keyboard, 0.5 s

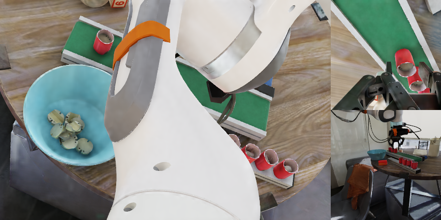R 192 630 433, -17 96 20, -74 1 -67, 47. Camera 711, 28 85 45, 95 -31 0

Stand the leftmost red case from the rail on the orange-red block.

> d38 r27 s34 k4 e1 l3 z8
